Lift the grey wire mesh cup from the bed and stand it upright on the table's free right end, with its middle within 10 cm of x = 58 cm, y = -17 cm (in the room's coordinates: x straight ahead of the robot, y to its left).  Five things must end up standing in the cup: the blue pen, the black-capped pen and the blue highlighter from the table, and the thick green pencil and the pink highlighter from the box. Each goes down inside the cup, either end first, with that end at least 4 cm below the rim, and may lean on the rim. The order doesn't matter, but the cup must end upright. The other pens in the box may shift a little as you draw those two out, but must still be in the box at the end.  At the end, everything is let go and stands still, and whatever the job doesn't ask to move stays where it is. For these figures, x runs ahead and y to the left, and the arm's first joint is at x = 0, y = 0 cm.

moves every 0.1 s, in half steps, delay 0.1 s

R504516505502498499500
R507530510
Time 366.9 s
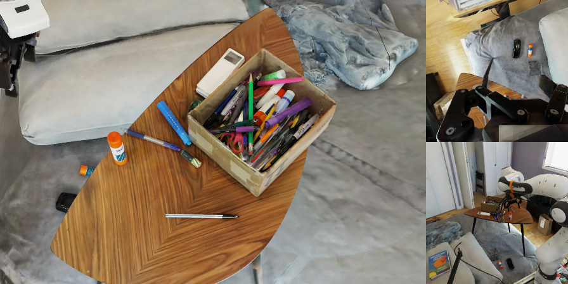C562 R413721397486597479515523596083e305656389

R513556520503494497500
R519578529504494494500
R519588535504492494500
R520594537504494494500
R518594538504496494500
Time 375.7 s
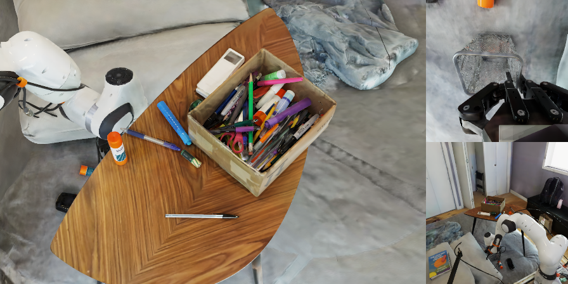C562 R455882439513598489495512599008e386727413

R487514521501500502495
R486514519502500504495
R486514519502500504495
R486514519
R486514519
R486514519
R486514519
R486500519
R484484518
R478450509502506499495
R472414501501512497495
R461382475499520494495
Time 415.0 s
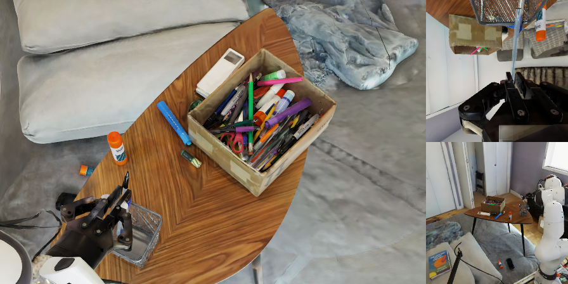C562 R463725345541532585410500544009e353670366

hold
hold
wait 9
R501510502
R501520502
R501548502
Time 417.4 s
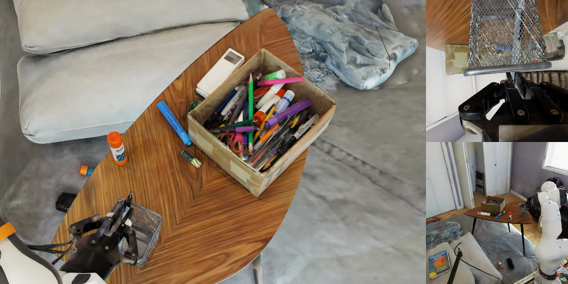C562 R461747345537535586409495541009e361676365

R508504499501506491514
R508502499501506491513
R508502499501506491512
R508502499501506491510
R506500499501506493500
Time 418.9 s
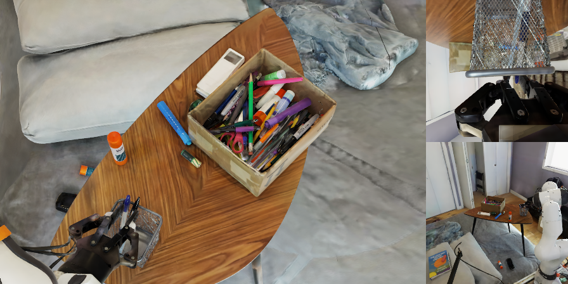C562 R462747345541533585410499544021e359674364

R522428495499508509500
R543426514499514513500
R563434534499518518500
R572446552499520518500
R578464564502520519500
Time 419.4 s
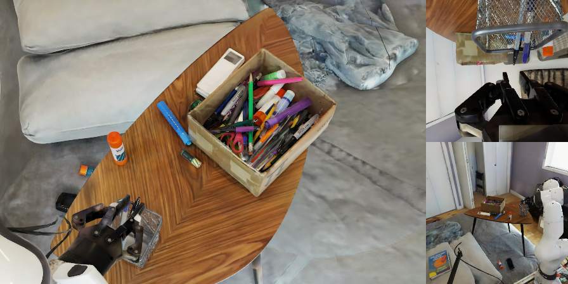C562 R469735347547535581414496552021e355671367

R577478567502522521500
R572486567502524521500
R550494546503518516500
R547496549505520517500
R552498550505524517500
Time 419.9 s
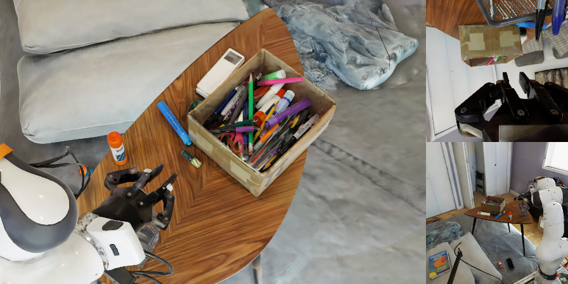C562 R481732358553540575421489561021e353668373

R560498559504526520500
R546498550503520516500
R548500556503520516500
R552504554503524518500
R559508562504528520500
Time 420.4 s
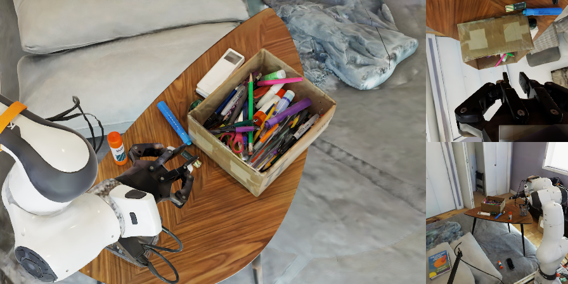C562 R491732367559544568432482571021e352667378

R546506552504520515500
R550508555503522516500
R555510552503524518500
R565510559504528520500
R556508550503520516500
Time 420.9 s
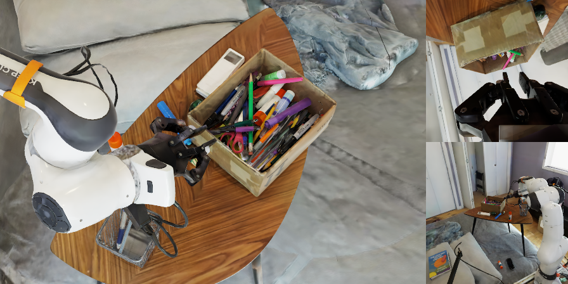C562 R499734378564550559446475580021e353667383

R562510552503520516500
R570518551501522517500
R581524557498526520500
R570524546496520517500
R575526553497520519500
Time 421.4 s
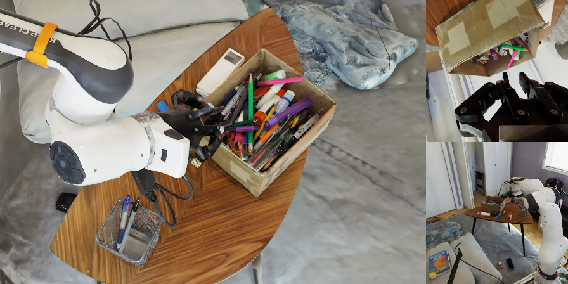C562 R507735389567554550461468586021e355669389

R579526553497522519500
R586528559498524520500
R575524548497518514500
R579526553497520514500
R584528553496522517500
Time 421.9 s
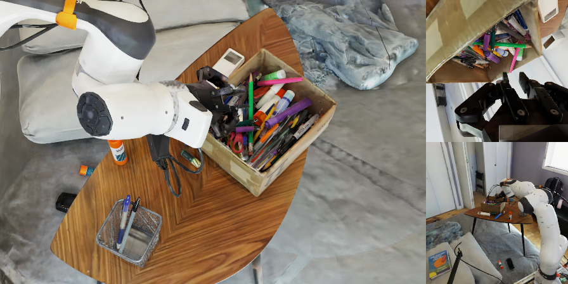C562 R516738399568560542475465590021e361674395

R589528560497524519500
R578526549496518515500
R577528547495518513500
R572530541495518513500
R569528538494516511500
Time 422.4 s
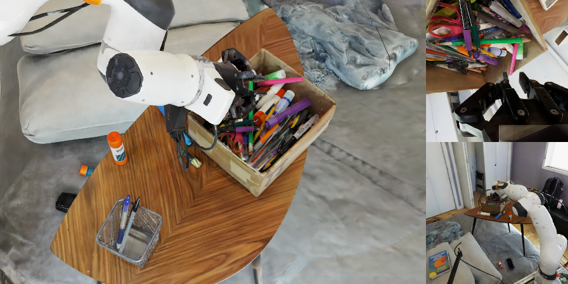C562 R526740408567566535490462592021e368682401

R563528536494514511500
R556528535495510509500
R548526530495508509500
R538526527495506509500
R533526527495504509500
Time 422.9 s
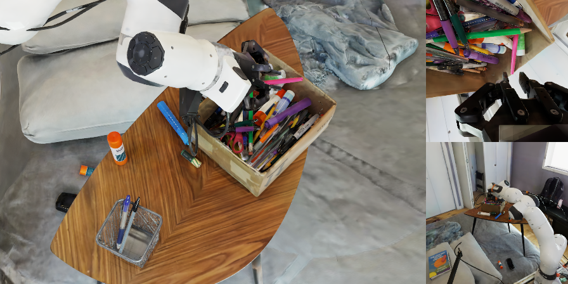C562 R534742411567568529500462592021e374690404

R529526527496502511500
R527528528494502511500
R525528528494502511500
R521528524493502509500
R516526522495500509500
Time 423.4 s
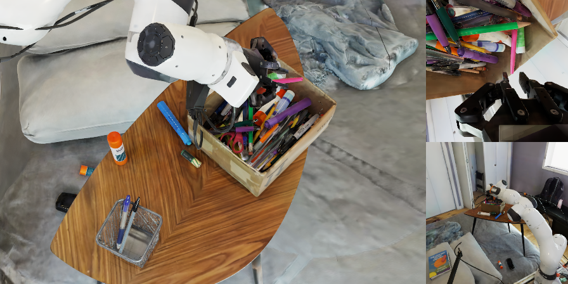C562 R538743413567570526505461592021e377695405

R511526519495498509500
R508522518495498509500
R505522517495496509500
R505522517495496509500
R507518517496496506500
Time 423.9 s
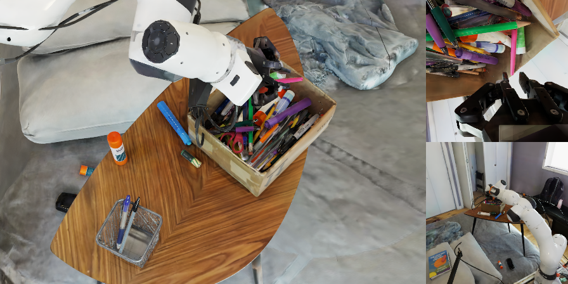C562 R538744414566571525505462592021e378697406

R508508514
R507500510
R502494506
R500492500
R497494497
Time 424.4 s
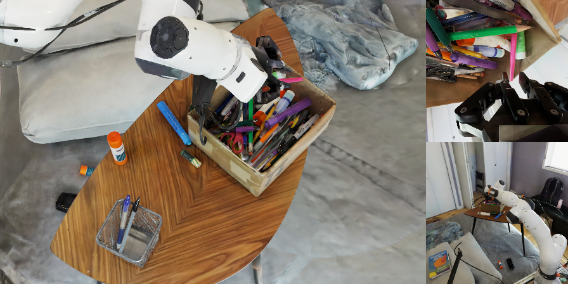C562 R539747416564573525505464593021e380700406

R497496497
R497500497
R496500500
R496500500
R496500500
R496500500
R496500500
R496500500
R496500502
R496500502
R496500502
R496500502
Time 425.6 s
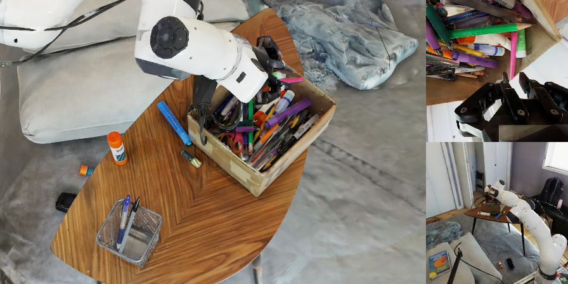C562 R539746416564573525505464593021e380700406

hold
hold
hold
hold
hold
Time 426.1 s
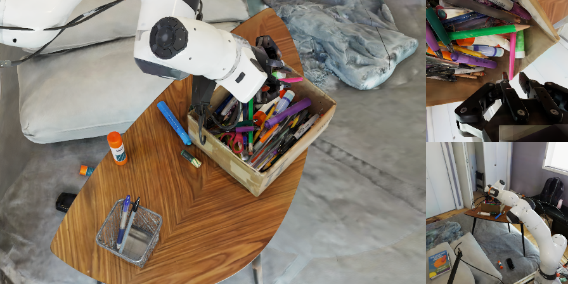C562 R539746416564573525505463593021e380700406

hold
R503504503
R508510503
R515520509497502499500
R522530510
R529534512
R535536511
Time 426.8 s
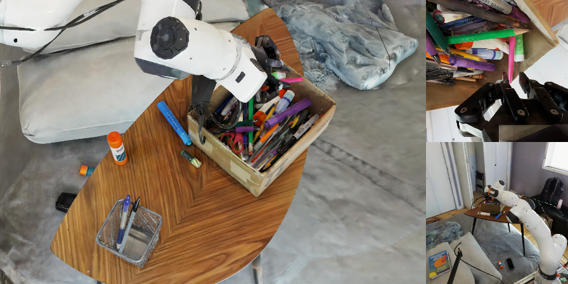C562 R539748417563573526505463593021e380700406

R539530509498504496500
R538524508498504496500
R535516505498504494500
R532512504499504494500
R528506503500504496500
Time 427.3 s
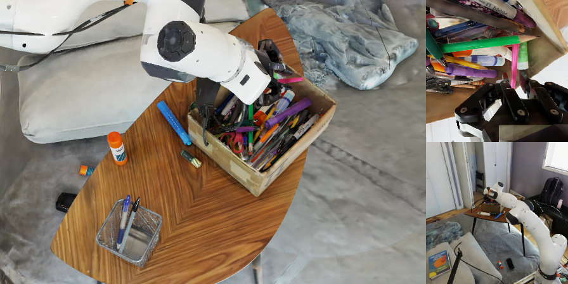C562 R540753419562574525505464593021e382704406

R527504502500506496500
R525502502500506496500
R525502502500504496500
R523504503498504496500
R522504501498504496500
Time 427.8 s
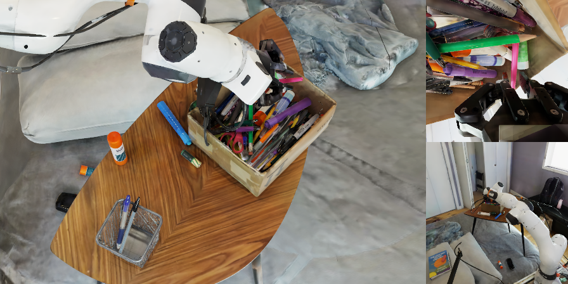C562 R541753419563574526505463593021e383705405

R521502504498504496479
R518496505498502494479
R514488507498500494482
R508486503498500496490
R504488500498500496491
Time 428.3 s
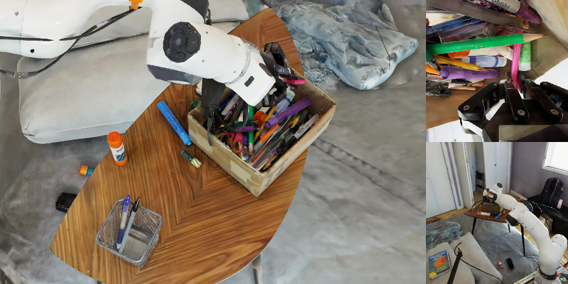C562 R543755419564573524507464593009e384709405

R501490502501500497491
R499492503
R499496503
R498496505
R498498505
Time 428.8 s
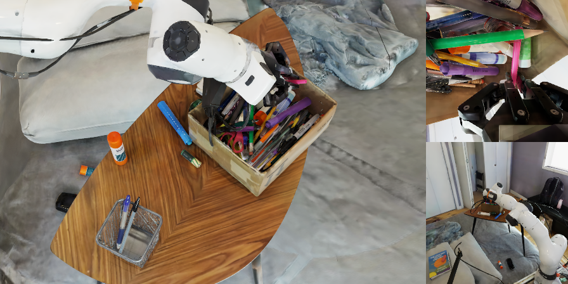C562 R544754418565573523507464593009e384709405

R497490503
R494482502
R492454497500500496491
R490426491501502491491
R475400478499496487491
R456388464497490484491
R433412446496482486491
R415440439496476491491
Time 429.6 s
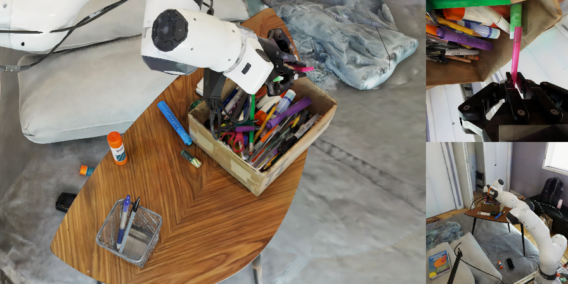C562 R545737415572565523502465594009e382703404

R402466440498470494491
R396482440496466495491
R392490442496464495491
R389492445496464495491
R403500468499470498491
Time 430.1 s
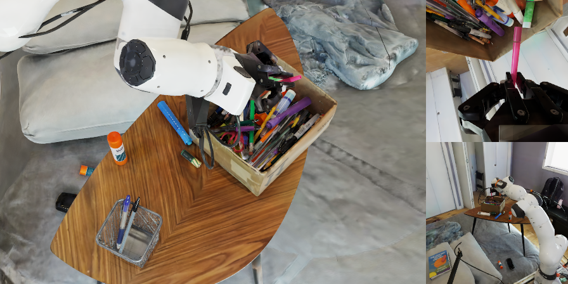C562 R536727401574560530486469594009e373687398

R401500473499468498491
R400500471498464496491
R396498460498460494491
R410500469498468496491
R407496466499466494491
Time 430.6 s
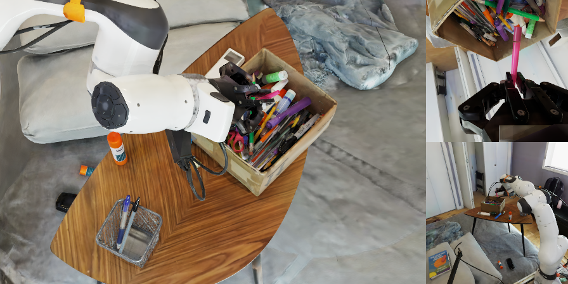C562 R525725390571558540471473592009e366677391

R404496469499464494491
R399496463499460492491
R415498474499468494491
R414498472501468491491
R410498473500466489491
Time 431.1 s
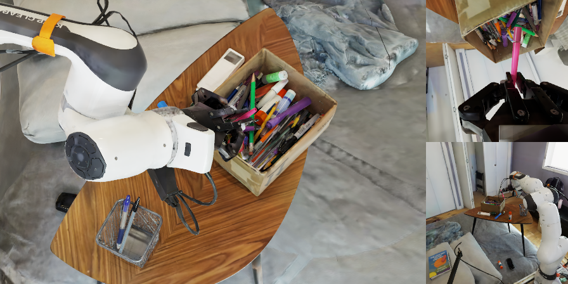C562 R515722379566557549455478586009e360672384

R403500466500464489491
R417500475501470491491
R414498472501470491491
R409498472500468489491
R403500466500466489491
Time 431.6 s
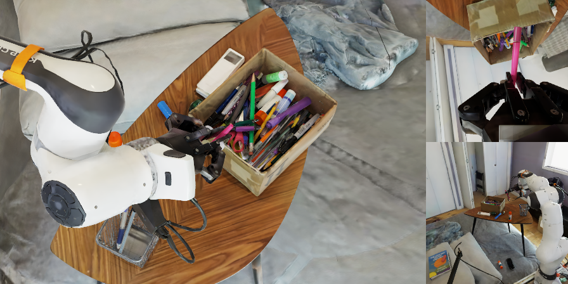C562 R504721370561555558441483579009e356670379

R416502473501472491491
R413504470501472491491
R409508470501470491491
R401510462498468490491
R416510471499474492491
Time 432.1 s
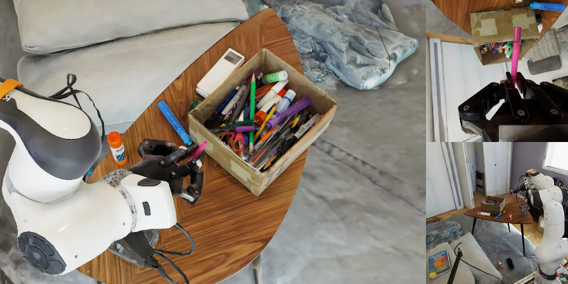C562 R494721360554552565429488569009e354668374

R413512470499474492491
R408514472499472492491
R401518467499470492491
R415516475499476494491
R422520477499478494491
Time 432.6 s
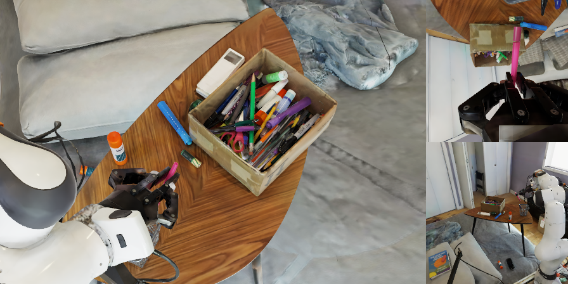C562 R482722351548551571420493559009e352668369

R428524485499478494491
R432526490499478494491
R439526489499480494491
R447524492500482496491
R453522496501484497491
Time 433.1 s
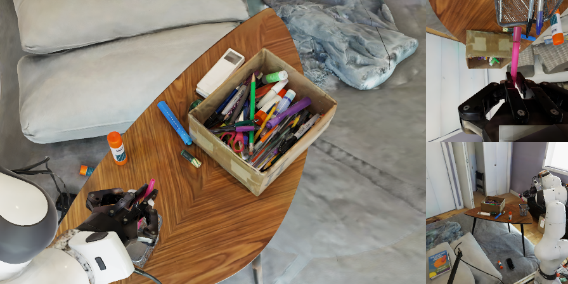C562 R474725345544551574415497552009e351668366

R457520501501484497491
R460520504501484497491
R462520503501486497491
R464520502501486497491
R465518500501486497491
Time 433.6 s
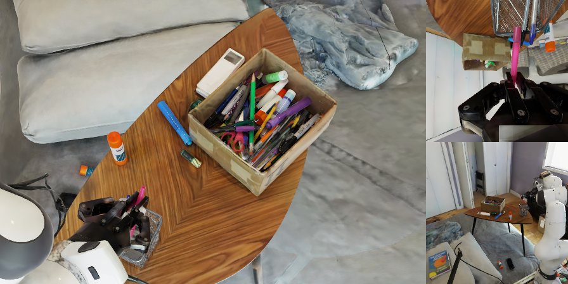C562 R470727343541551576412499548009e352669365

R468514503501488497491
R472510506502490499491
R475508508502490499491
R477506512502490499491
R477506512502492499491
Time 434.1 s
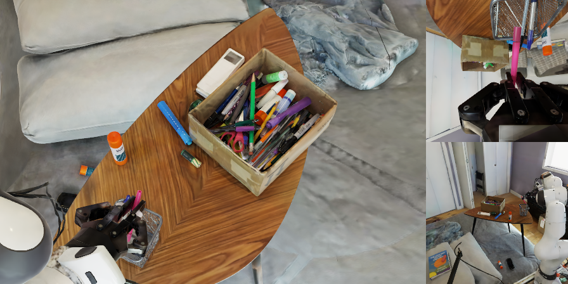C562 R469729342540551576411500546009e352669364

R478506509502492499491
R482504508502494499491
R485504506
R491504504
R494502502
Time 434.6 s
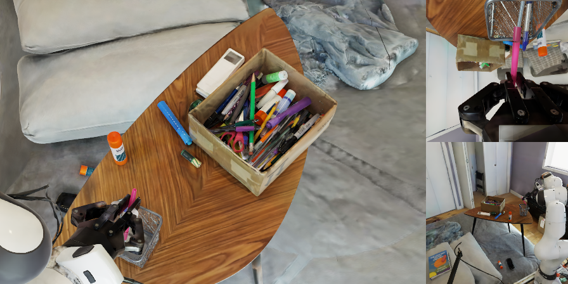C562 R466729343537550578410500543009e352669364

R496500502
R498496501
R498496501
R499496503
R499496503
R499496503
R499496503
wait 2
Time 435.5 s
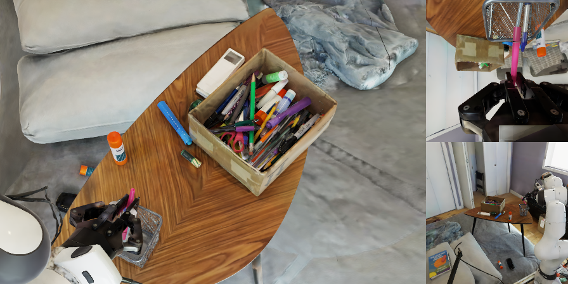C562 R466730343537550578410500543009e352669364

hold
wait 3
R501508497502500499491
R500514496506500498491
R499536494508500494491
R500556489510498493491
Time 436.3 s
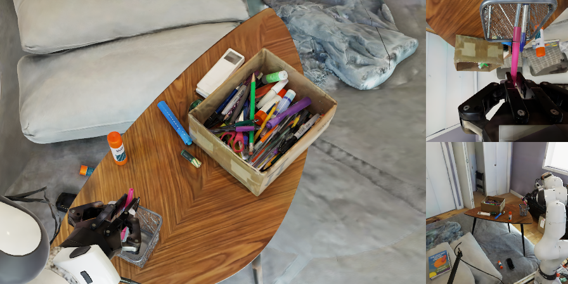C562 R465731343537549579410500543009e352669364

R503578488510500493491
R509594490508500494491
R512572493507500495491
R517562493505500496491
R518552492
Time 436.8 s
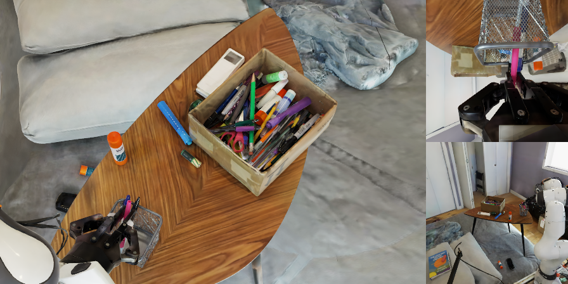C562 R463744343537546581409499542009e355672362

R518538490
R518530490502504495491
R519518488500504496491
R519512488500504496491
R519506488500504496514
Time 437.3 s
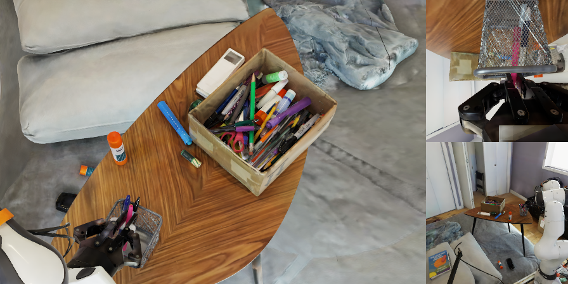C562 R463749343536545582409499541009e357673361

R517506488500504496514
R517506488500504496514
R518506490500504496506
R516506491
R510506493
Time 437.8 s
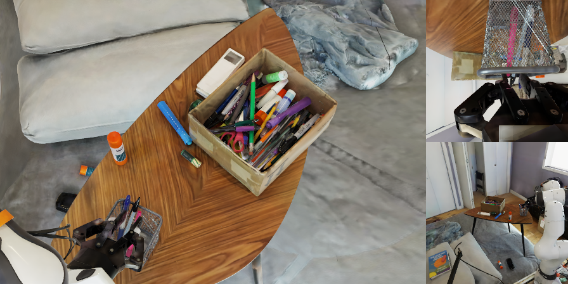C562 R464750342538545581409500542023e357674361

R507504495
R506500498
R506498498
R504496498
hold
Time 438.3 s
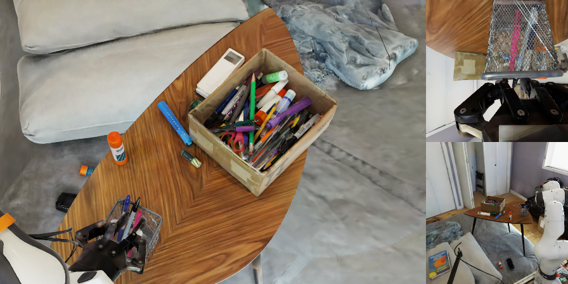C562 R465750342539544581410501543023e357674361

R497486493
R494476485
R488452481490494502500
R481432480481490502500
R477428497468484503500
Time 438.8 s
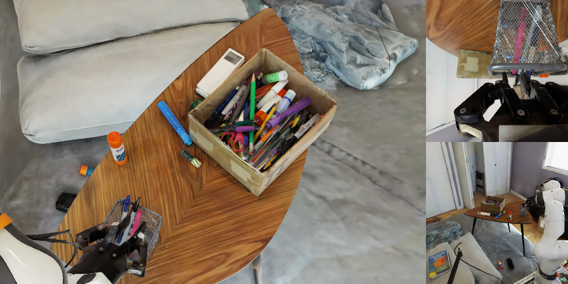C562 R466747339539546580409504542023e357674361

R474428516460480502500
R475442539454478505508
R483458555450478504508
R488478573447480503506
R487490582448480501500
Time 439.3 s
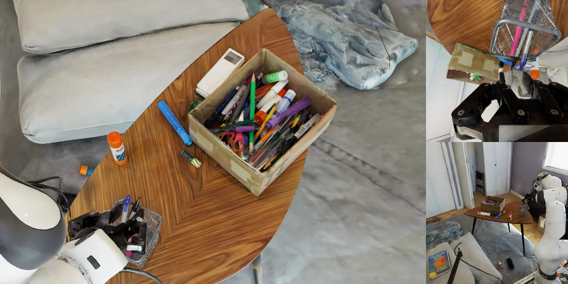C562 R465737342530565570405515526032e352669366

R485502591451482502500
R479510598454482500500
R474512581466488502500
R471518580470490500500
R469524579468490501500
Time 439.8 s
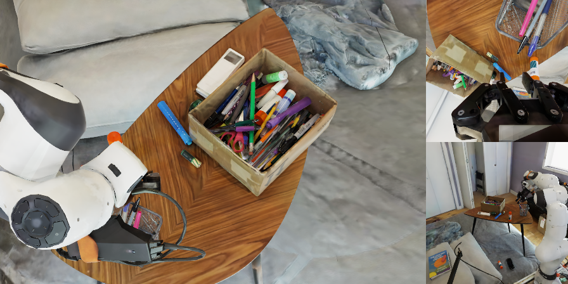C562 R468736358523583551403522507032e346664375

R470526576470490500500
R472528586468490501500
R473528588468490501500
R474530587468490501500
R474534587467490499500
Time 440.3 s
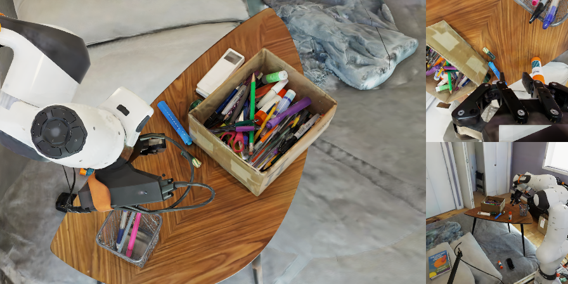C562 R469741374520591535403524494032e341662381

R476536586467488499500
R477538582467488499500
R478538581465488500500
R480540580464490498500
R481538573466490497500
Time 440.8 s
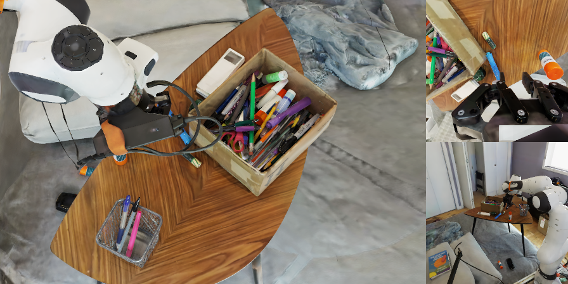C562 R469747391519597517405522479032e339661386

R485542572464488498500
R489544570462488497500
R494542557466490497500
R498546555464490498500
R499544548464488498500
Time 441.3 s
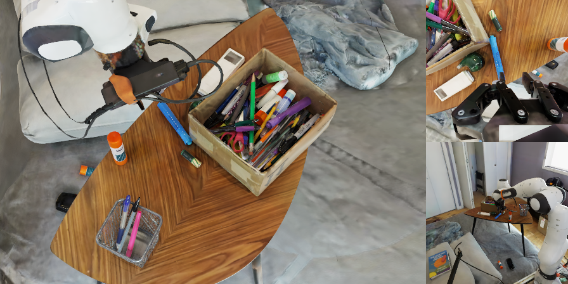C562 R469753407520598497408518465032e341662391

R501538539466490497500
R506532534468490496500
R509526527468492496500
R509522520470492496500
R506518515474494496500
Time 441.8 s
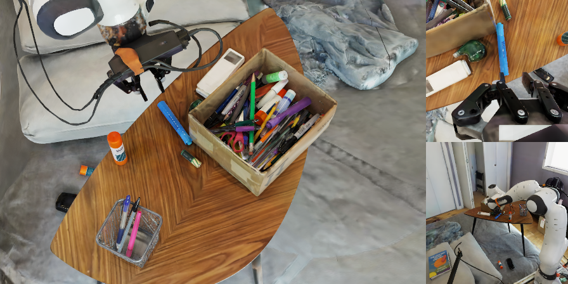C562 R469760415523595480412511453032e344664396

R504516509475496498500
R503514503475496498500
R502512499473496498500
R499512498471496499500
R498510496474496500500
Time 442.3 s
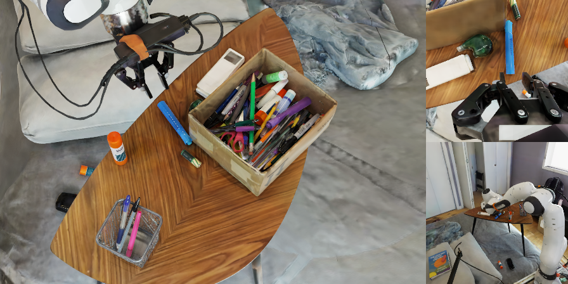C562 R471764419527591469416506446032e347666399

R498508496476496500500
R499502492482500499500
R497498488487504499500
R494494487491506499500
R494494485491506499500
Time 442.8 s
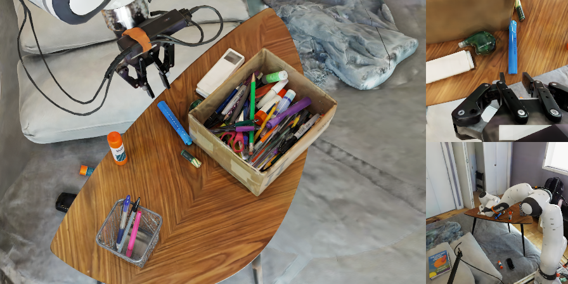C562 R472766420529588462419502442032e349668401

R492494486491506499500
R492494486493506499500
R494496492496504500500
R497496493
R498498494
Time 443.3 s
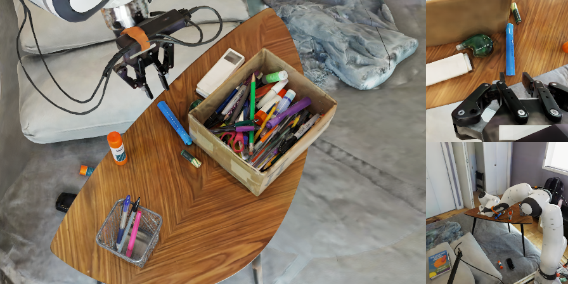C562 R471765419528587459418500443032e349668402

R498498496
hold
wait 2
R501506497
R503514492
R509530485500502500500
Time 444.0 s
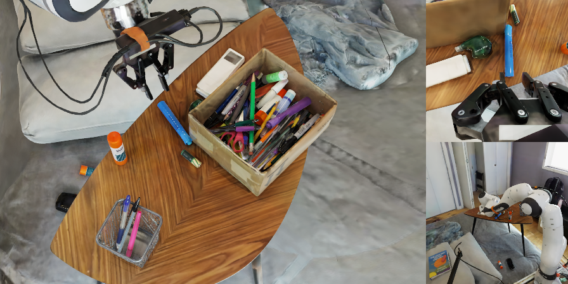C562 R471765418528587459417500444032e349668402

R513546479
R515552480
R517552484
R517544488
R516536491
